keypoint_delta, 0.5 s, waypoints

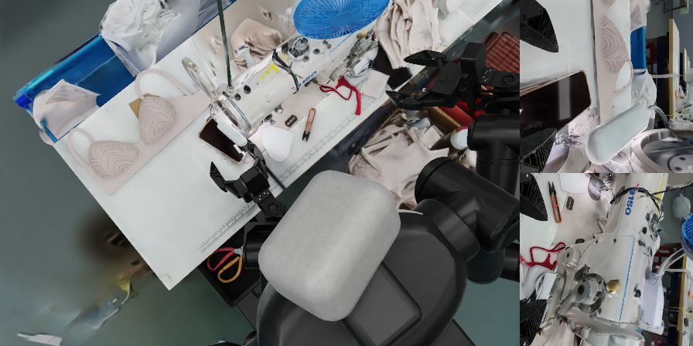R 325 883 397, -70 57 43, 51 -1 86, 92. L -96 1032 242, -55 39 74, 81 0 59, 89. Camera 1075, 0 99 17, 100 0 0

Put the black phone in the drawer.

L553508524449490491479503446
